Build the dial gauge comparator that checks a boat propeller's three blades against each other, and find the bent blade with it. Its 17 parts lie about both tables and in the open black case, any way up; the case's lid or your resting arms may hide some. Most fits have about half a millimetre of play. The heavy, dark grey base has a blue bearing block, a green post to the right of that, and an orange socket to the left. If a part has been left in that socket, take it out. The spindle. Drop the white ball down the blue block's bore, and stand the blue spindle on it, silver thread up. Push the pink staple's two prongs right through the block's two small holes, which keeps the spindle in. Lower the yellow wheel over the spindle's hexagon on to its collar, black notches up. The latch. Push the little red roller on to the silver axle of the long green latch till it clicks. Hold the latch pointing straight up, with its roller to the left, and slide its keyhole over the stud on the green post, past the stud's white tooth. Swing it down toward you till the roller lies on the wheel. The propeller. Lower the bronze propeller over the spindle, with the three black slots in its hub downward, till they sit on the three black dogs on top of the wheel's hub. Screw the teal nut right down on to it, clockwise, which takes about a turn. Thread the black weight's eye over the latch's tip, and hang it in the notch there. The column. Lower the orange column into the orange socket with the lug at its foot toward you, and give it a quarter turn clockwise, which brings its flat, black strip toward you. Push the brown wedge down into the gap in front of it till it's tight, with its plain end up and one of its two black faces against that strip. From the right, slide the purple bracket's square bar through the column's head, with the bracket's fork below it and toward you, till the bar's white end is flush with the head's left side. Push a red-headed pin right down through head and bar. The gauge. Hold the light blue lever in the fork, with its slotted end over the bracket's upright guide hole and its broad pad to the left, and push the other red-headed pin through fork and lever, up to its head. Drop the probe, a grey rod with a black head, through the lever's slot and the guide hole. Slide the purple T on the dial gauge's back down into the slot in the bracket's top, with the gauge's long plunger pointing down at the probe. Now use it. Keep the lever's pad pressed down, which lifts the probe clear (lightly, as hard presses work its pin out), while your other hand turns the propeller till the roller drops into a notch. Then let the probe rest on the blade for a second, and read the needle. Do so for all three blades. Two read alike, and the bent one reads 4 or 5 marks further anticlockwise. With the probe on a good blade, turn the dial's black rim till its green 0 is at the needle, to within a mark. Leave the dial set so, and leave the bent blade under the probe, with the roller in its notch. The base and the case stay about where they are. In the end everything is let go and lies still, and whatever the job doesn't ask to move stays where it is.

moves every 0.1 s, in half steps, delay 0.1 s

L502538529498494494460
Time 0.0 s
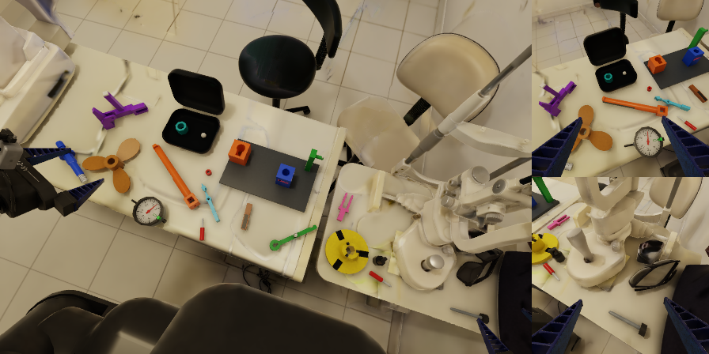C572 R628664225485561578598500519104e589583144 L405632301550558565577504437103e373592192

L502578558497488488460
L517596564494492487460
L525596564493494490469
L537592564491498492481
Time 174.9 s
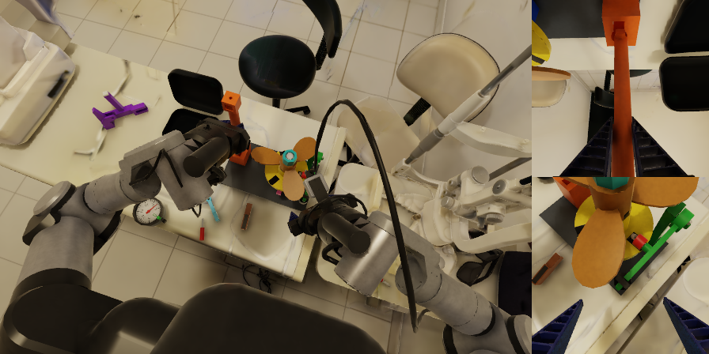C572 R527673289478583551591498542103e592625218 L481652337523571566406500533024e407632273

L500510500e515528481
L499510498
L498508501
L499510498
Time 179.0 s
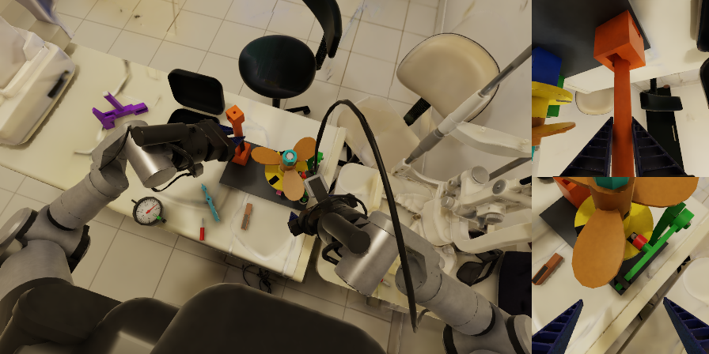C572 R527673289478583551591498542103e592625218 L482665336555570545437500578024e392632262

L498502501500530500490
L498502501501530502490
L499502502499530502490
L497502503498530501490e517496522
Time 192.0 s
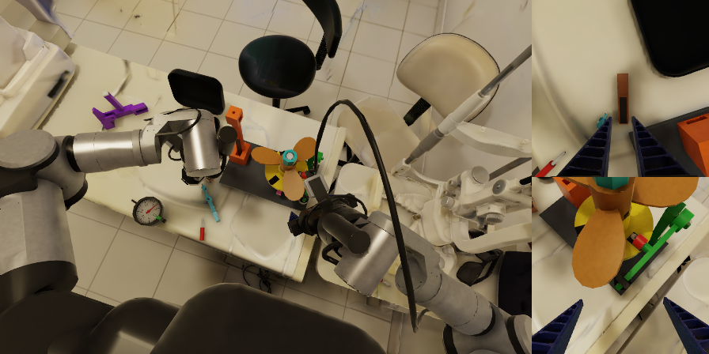C572 R527673289478583551591498542103e592625218 L453688316479597515563501577028e405605286

L466488527486496481500
L473490522487498483500
L478492519489498484513
L478494517490496488513
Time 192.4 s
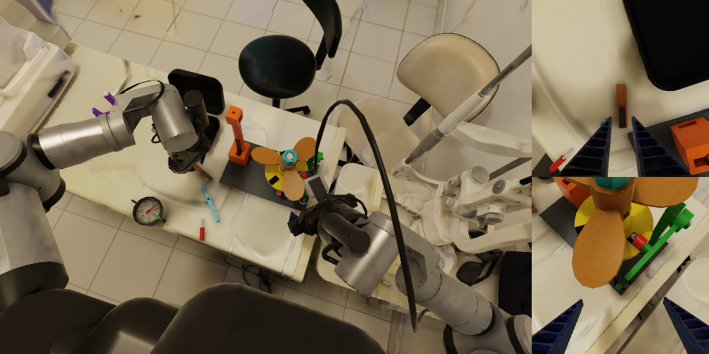C572 R527673289478583551591498542103e592625218 L448685321492600506564501577030e398602284

L488498508494498493508
L495498506
hold
hold
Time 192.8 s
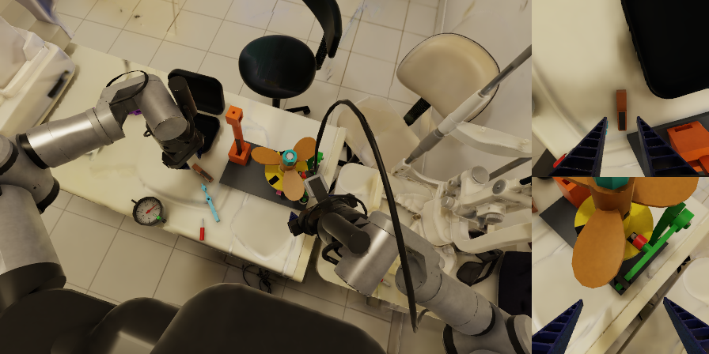C572 R527673289478583551591498542103e592625218 L445685322496600502563501577040e397601283

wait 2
L498526501501500498500
L494552502504498493500
L493554498
L495542497
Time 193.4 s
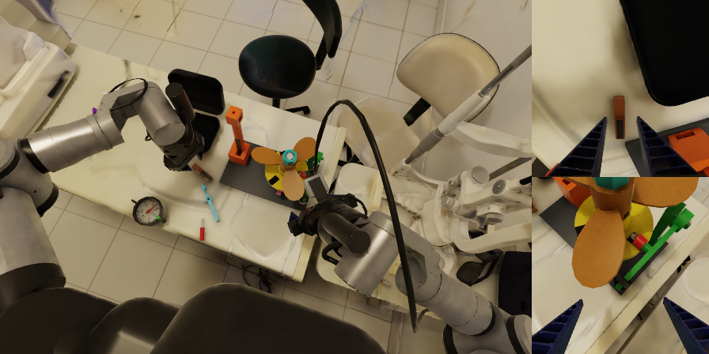C572 R527673289478583551591498542103e592625218 L445691323499600504563497578040e396603282

L502532499
L499530498
L500518500500502500460
L500508500500502500460
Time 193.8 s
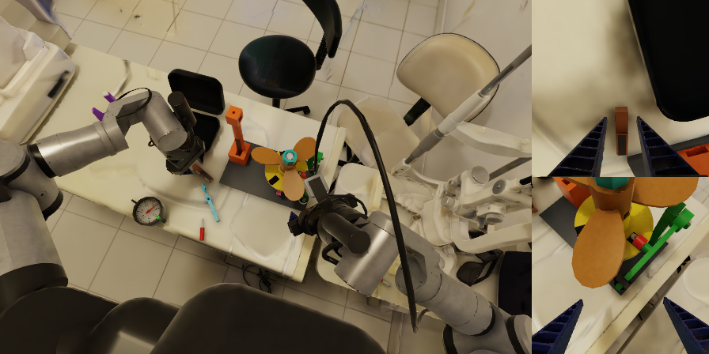C572 R527673289478583551591498542103e592625218 L445697323500600504563497578033e396606281

L502502499500500500474
L501502498500500500485
L501502498500500500485
L501502498500500500485
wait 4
L498464501502502499490
L496426501
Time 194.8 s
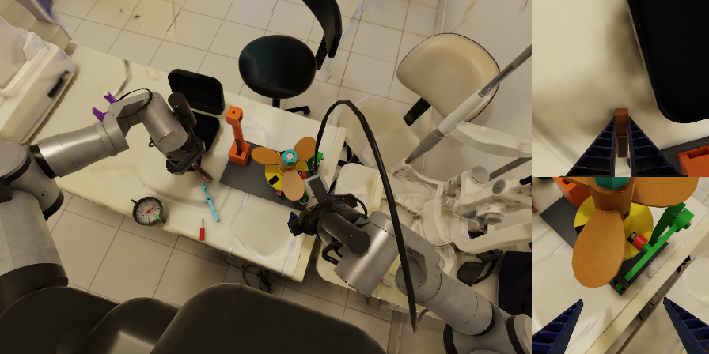C572 R527673289478583551591498542103e592625218 L444696323500600504563497578016e395605281

L480412518516512504490
L467420528527520507490
L463430530533526507490
L467434528537530506490
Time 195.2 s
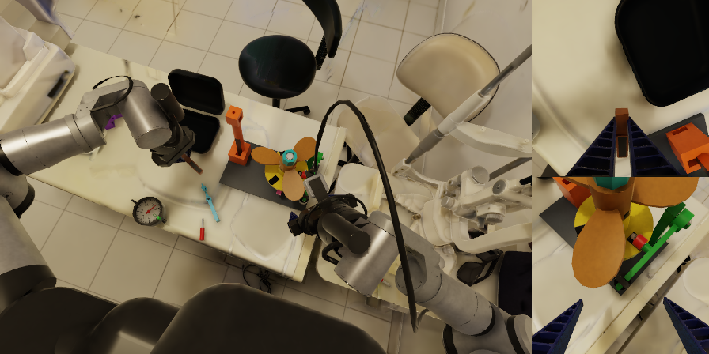C572 R527673289478583551591498542103e592625218 L439681326498599517570490570016e389596278

L476446519537530506490
L486452517537530504490e462464457
L498458513537530504490e467468459
L501462512537528504490
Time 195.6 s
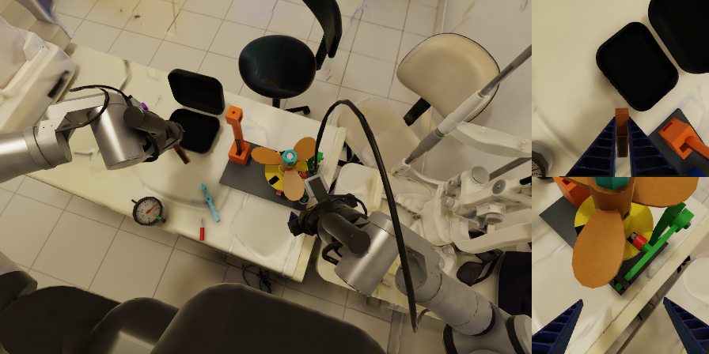C572 R527673289478583551591498542103e592625218 L435670332501590544584476549016e381586269

L510466505536528502490
L512470505536526502490
L519476501537524504490
L525480499538524503490
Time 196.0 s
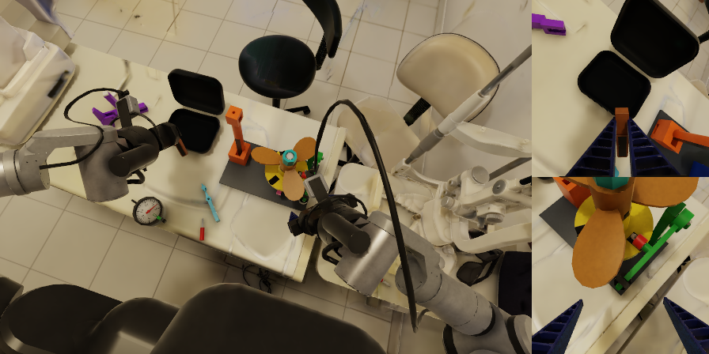C572 R527673289478583551591498542103e592625218 L437662335510574567591467523016e376581263

L532484497538524503490
L532488495537522504490
L542492494537520504490
L546496493539516505490
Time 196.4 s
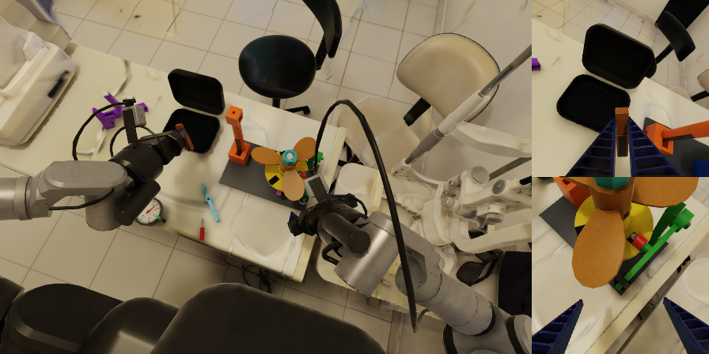C572 R527673289478583551591498542103e592625218 L444657336521551583594467497016e375586261

L554500493542514507490e503618495
L558504491540512509490e511628488
L564508492541510511490
L574512489541510513490
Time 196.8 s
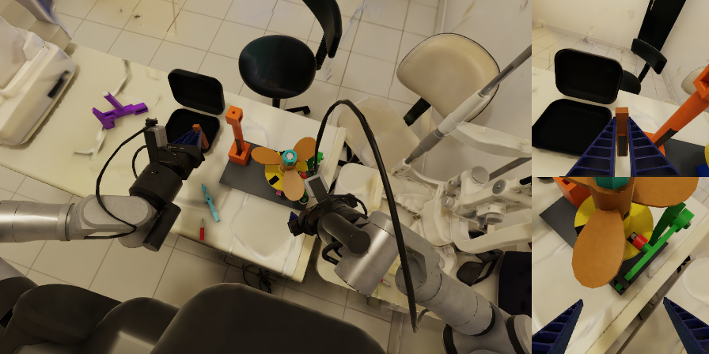C572 R527673289478583551591498542103e592625218 L456656335529525593595477477016e377608260

L578524483535506513490
L579526485531502514490e568616482
L568520489526502511490e561588482
L548522492519500509490
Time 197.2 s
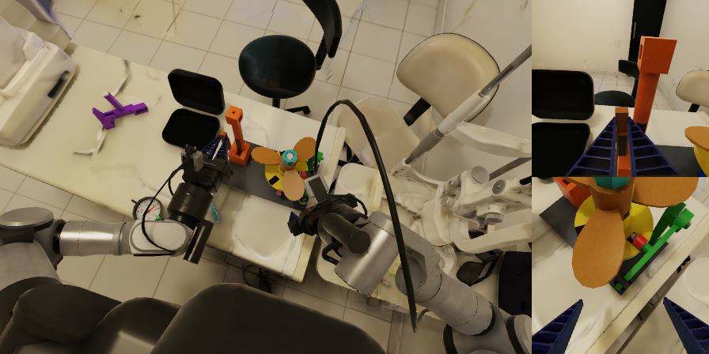C572 R527673289478583551591498542103e592625218 L473659332532504595595493468016e388631258

L530520495512500507490
L520516498507500504490
L509516502
L503516503
